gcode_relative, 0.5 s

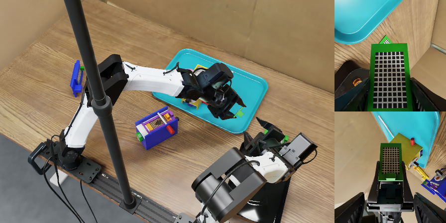R 345 -232 177, 62 72 -31, -68 29 -68, 53. L 401 -162 146, 40 -62 -67, 68 -29 67, 45. Camera -259 -285 1067, 48 29 -83, 51 -86 -1

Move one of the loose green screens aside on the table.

T1 G91 G1 X10.0 Y17.1 Z-5.0 A0.3 B-0.2 C0.6 S46.9
T2 G91 G1 X0.0 Y0.0 Z0.0 A0.0 B0.0 C0.0 S0.0
